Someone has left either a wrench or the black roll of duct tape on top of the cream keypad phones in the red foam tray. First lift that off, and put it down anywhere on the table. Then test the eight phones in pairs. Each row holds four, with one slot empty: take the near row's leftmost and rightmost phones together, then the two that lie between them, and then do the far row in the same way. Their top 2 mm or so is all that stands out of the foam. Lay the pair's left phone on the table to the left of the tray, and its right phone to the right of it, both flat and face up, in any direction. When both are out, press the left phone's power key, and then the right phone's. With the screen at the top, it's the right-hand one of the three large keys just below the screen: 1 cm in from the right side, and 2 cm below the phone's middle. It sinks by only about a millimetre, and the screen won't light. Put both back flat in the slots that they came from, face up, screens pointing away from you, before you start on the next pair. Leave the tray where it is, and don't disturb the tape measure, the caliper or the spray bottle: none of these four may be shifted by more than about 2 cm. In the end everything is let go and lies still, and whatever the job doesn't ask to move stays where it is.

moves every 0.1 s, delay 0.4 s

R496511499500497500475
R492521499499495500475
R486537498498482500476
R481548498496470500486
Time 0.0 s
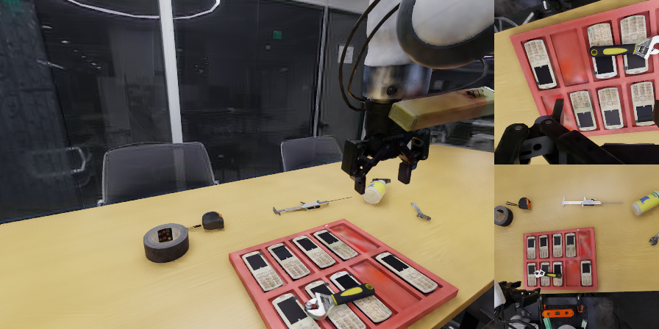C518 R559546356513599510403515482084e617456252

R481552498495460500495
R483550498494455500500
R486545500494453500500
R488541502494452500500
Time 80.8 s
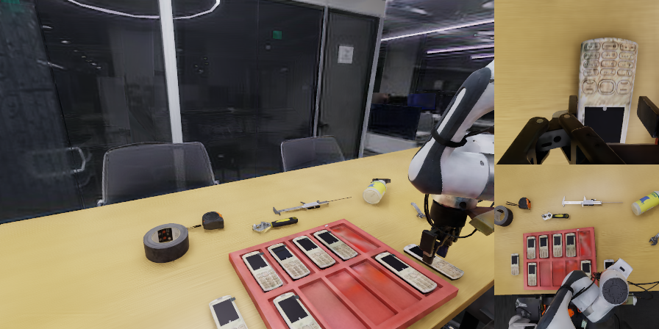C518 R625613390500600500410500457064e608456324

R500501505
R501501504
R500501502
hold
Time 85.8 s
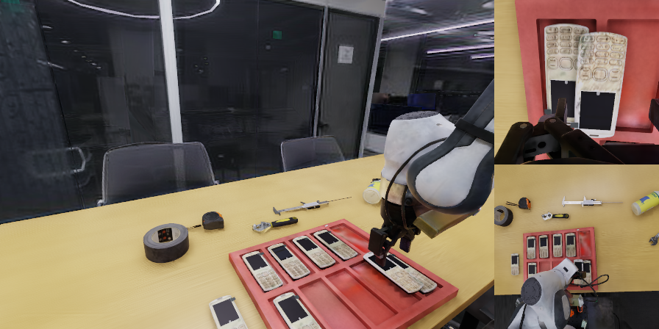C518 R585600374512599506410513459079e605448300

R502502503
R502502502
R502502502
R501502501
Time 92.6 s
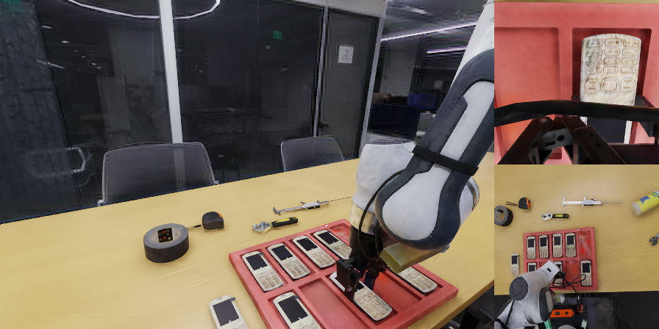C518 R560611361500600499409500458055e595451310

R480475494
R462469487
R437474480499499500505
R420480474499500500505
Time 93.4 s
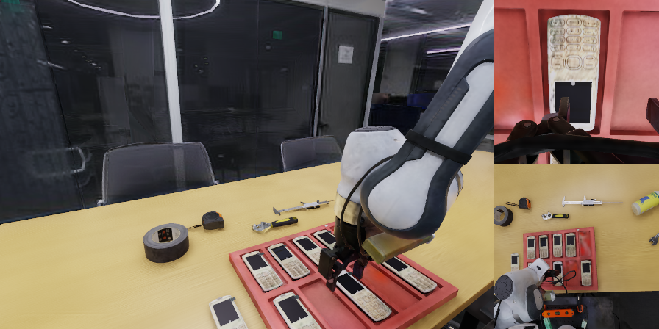C518 R547604360499600501410500457076e594450305

R409513479497500498500
R410518480497500498500
R427528483497500497500
R443535487497500497500
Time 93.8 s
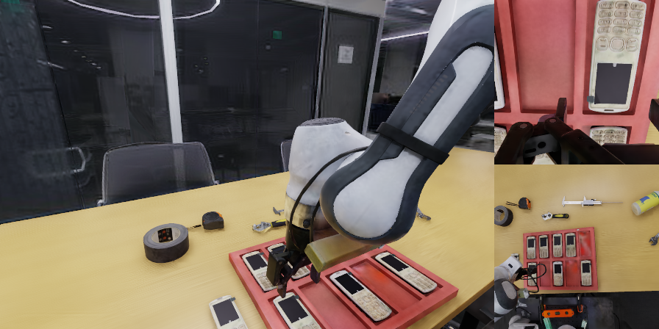C518 R519601351498600503410499456079e587452306

R466536494497501497500
R483534500498501497500
R493522502
R496511502
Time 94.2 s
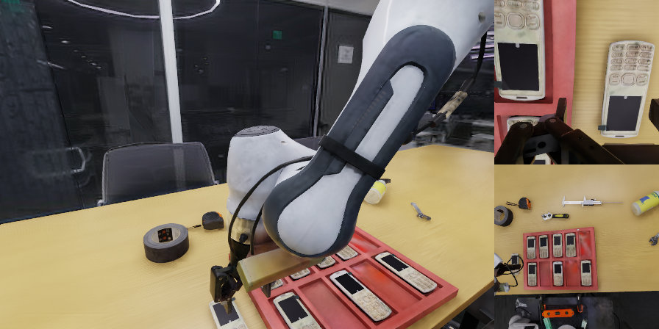C518 R494605345497600502411498455079e575458314

R496502500
R496497499
R496496498
R498497498
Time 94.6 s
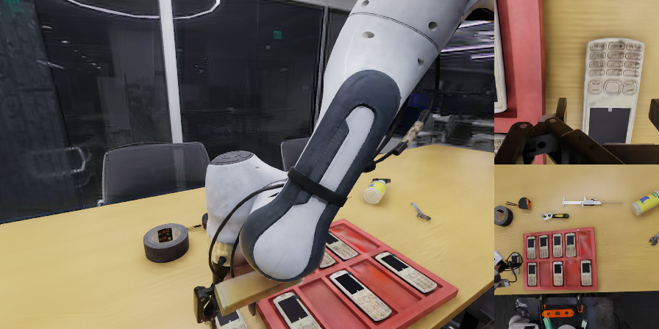C518 R489614344500600499411500455079e567465320

R500498499
R502499500
R503499501
R503499500
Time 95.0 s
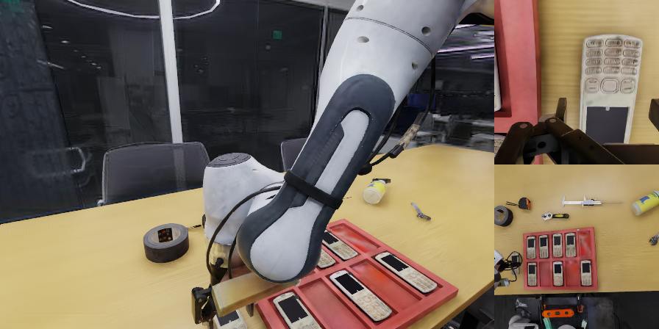C518 R488615344499600499410499455079e566466320

R502499500
R502499499
R502499499
R501499499
R501498500
hold
R500498500500500500463
R500499500500500500463
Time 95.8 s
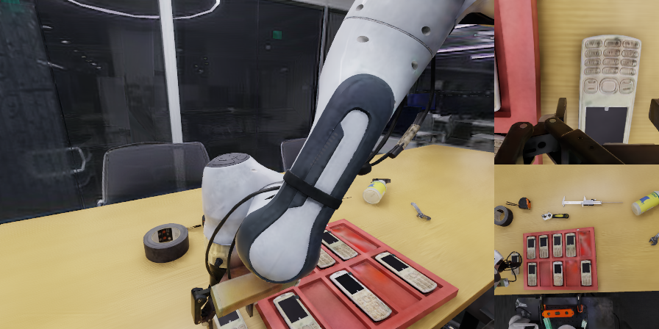C518 R488615344500600500410500456079e566466320

R500499499500500500465
R500499499500500500474
R500492499500500500483
R500484499500500500487
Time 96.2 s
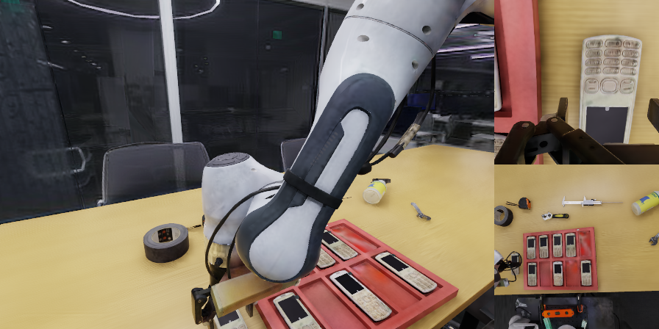C518 R488615344500600500410500456072e566466320

R507470500500500500487
R513458500500500501487
R542461504
R571469507
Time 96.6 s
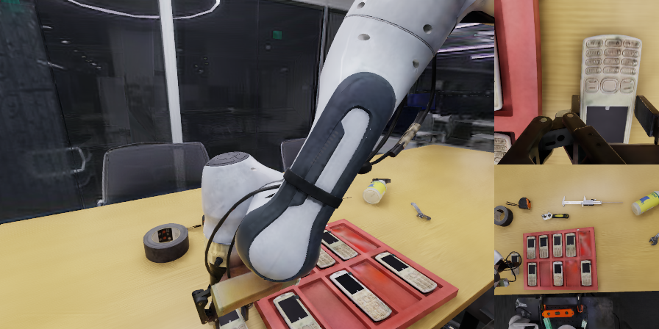C518 R488614344500600500410500456055e567465319

R594482510499500500490
R604490510
R602495509
R599497508501500503490
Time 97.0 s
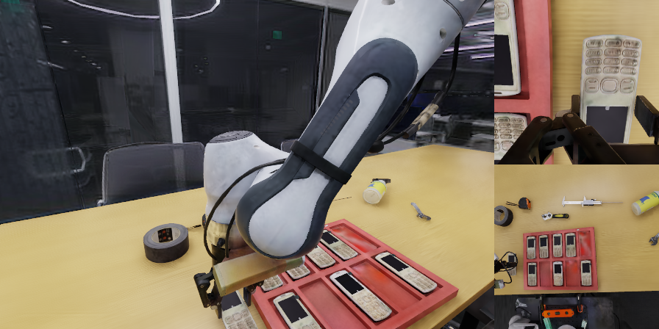C518 R492605346500600501410501456055e573460315

R583501507501500503490
R568505506502499503490
R542512504502499504490
R522517503502499504490
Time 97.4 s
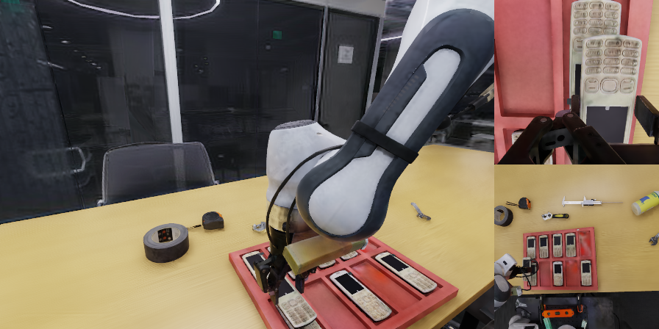C518 R520602350503600498410502457055e586453308

R509514502502499503490
R502511503501498502490
R500508504
R499506505
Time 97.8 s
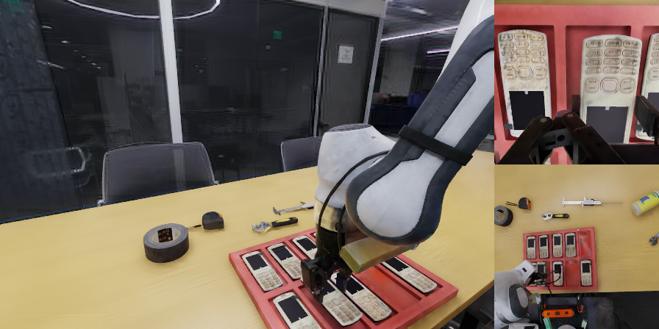C518 R540604352502600499409502458055e593450302

R499506505
R499506505
R499506504
R500505502
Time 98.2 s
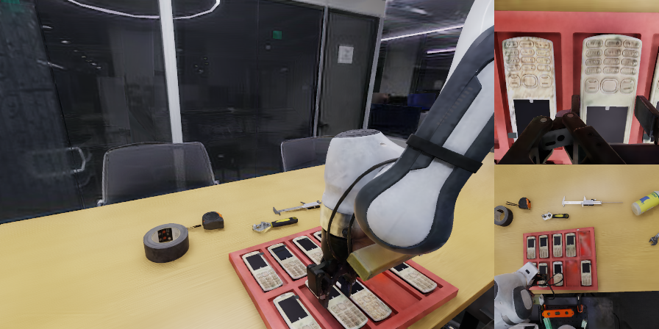C518 R542606351502600499409501458055e593450303

R500503501
hold
hold
R499498501
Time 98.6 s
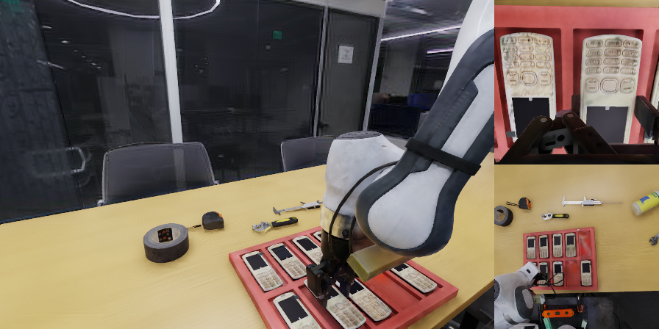C518 R542607352501600500410500457055e592450305

R499498501
R499498501
R499498501
R500498501
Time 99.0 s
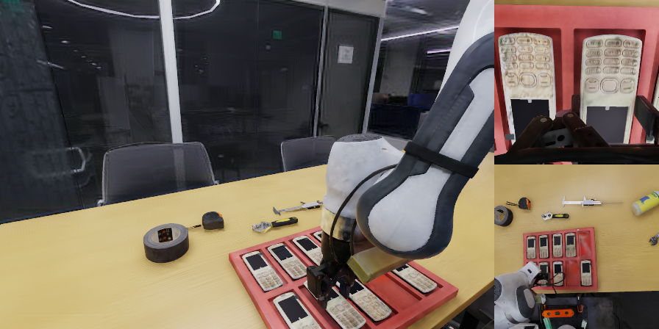C518 R542608352500600499410500457055e592451306

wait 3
R500501500500501500490
R499504500
R499507500
R499510500
R500512499
R500512498
R499510498500503501490
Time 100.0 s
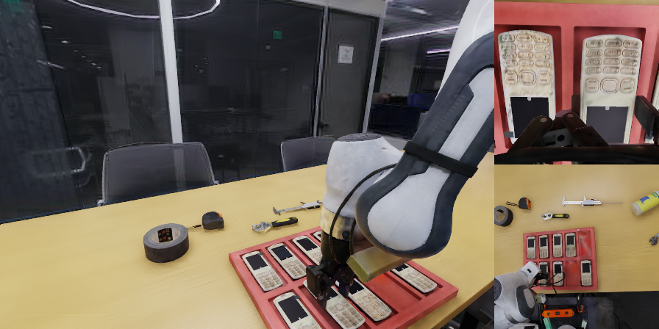C518 R541608352500600500410500456055e592451306

R499508498500503501490
R499506498
R499505498
R499505498
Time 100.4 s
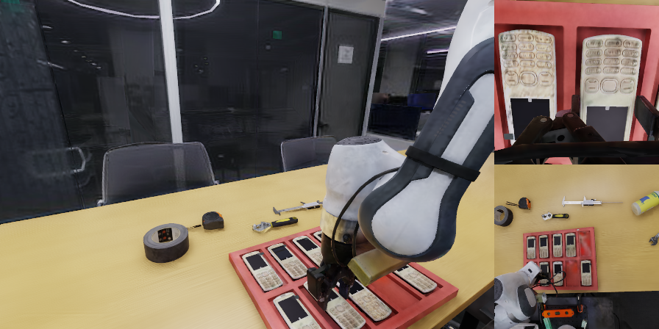C518 R542609352500600500410500456055e591451307

R499505498
R500504498
R500502499
hold
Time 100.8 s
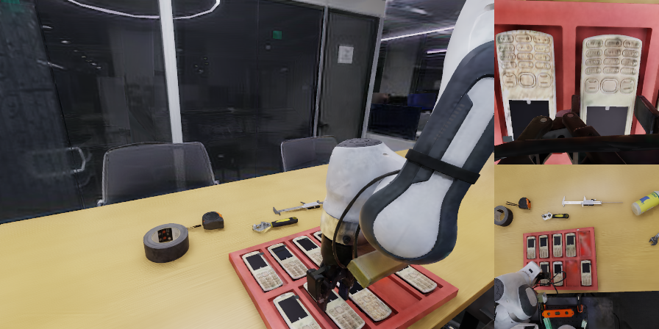C518 R542610352500600500410500457055e591452308

hold
hold
hold
hold
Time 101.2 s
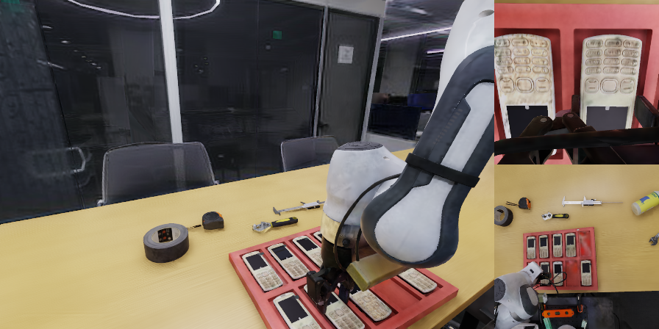C518 R542611352500600500409500458055e590452310

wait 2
R499498500500500500519
R500498500500500500518
R500490501500500500518
R500481502500500500512
R507475518
R515472532
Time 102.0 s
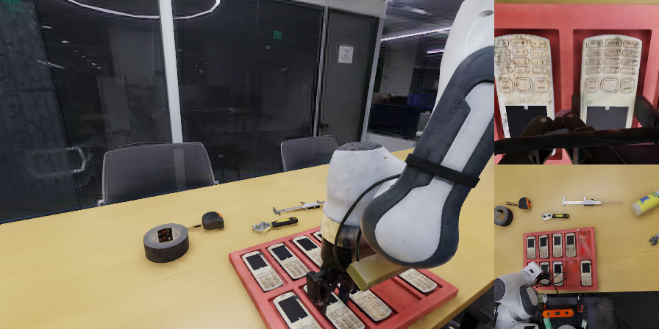C518 R542611352500600500409500458058e590452310

R525478555
R533486572
R537494583498498499500
R536501586497498499500
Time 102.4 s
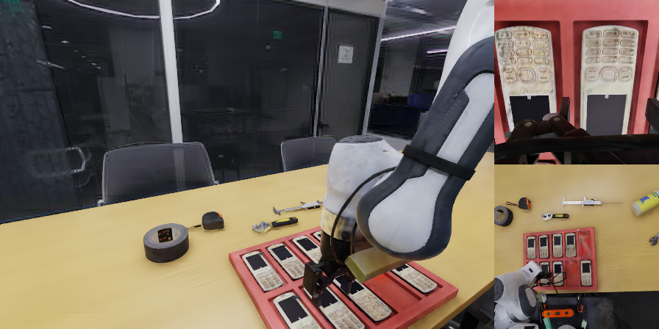C518 R541607355499600501409499459073e592451307

R532509585496498499500
R529516583495498499500
R521525568495497499500
R515532554496497499500
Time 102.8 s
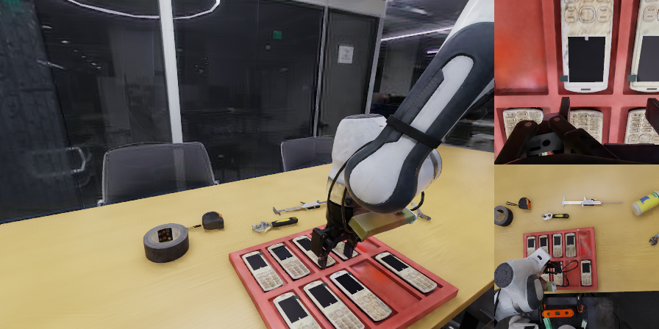C518 R551601376499600504409500459073e595451309

R507535532496497500500
R501535517496497500500
R499525508497497500500
R498516505
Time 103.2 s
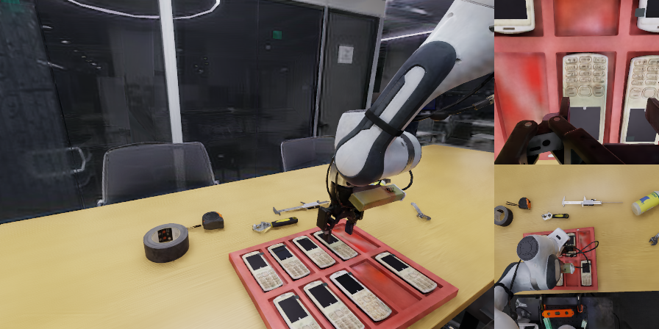C518 R560602399500600503409501459073e596455321

R499508505
R500504504
R500504504
R500504503
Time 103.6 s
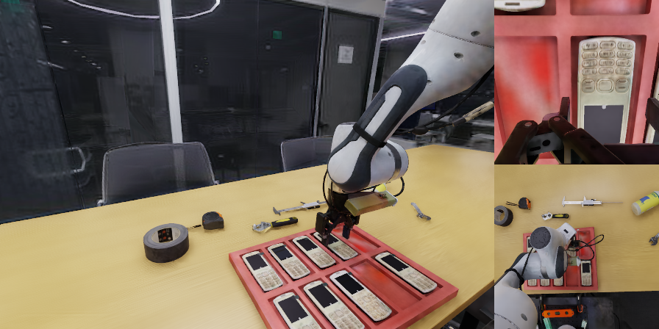C518 R561610404500600500409500459073e594461330

R501504502
R501504501
R500503501
hold
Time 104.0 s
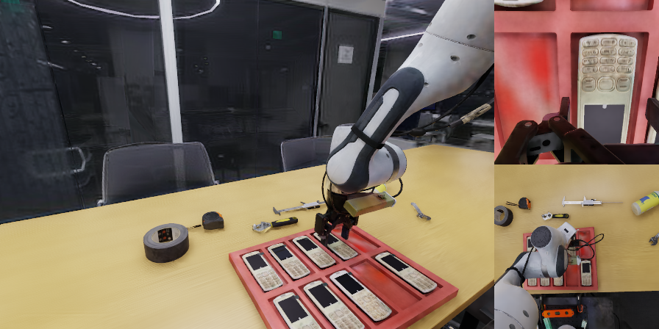C518 R561611405500600500409500458073e594461331

hold
R498499499
hold
hold
